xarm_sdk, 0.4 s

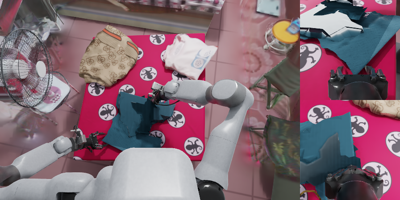R 494 -30 65, 11 37 -92, 94 -33 -3, 0. L 256 247 16, 23 -60 -77, -94 -35 -1, 64. Camera 79 -30 1277, 33 1 -94, 1 -100 0
right.set_servo_cartesian([493.6, -30.5, 65.4, -178.4, -22.9, 70.1])
right.set_gripper_position(0)
left.set_servo_cartesian([255.8, 247.5, 16.5, -179.6, -40.0, -69.7])
left.set_gripper_position(617)

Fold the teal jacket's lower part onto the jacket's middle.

right.set_servo_cartesian([492.7, -33.3, 60.5, -178.4, -22.3, 70.0])
left.set_servo_cartesian([254.4, 246.4, 16.4, -180.0, -39.9, -69.8])
left.set_gripper_position(494)
